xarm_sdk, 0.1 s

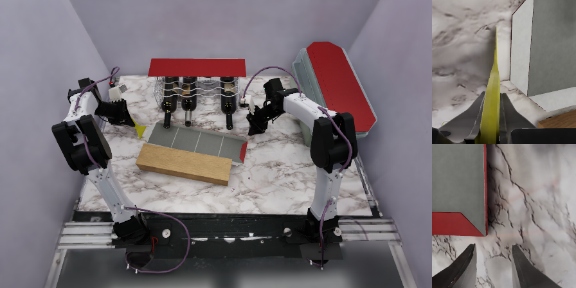R 400 -109 62, 3 67 -74, 96 -23 -17, 25. L 435 396 72, 38 -47 -80, -20 -88 42, 7. Camera -110 43 852, 49 -1 -87, -1 -100 0
right.set_servo_cartesian([399.8, -108.8, 61.8, -166.9, -40.5, 67.9])
right.set_gripper_position(246)
left.set_servo_cartesian([434.6, 395.8, 72.5, 151.9, -25.6, 0.0])
left.set_gripper_position(71)

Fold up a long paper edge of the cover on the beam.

right.set_servo_cartesian([399.9, -103.3, 69.5, -166.1, -43.6, 68.4])
right.set_gripper_position(257)
left.set_servo_cartesian([437.4, 393.5, 75.6, 151.6, -26.3, -0.2])
left.set_gripper_position(0)
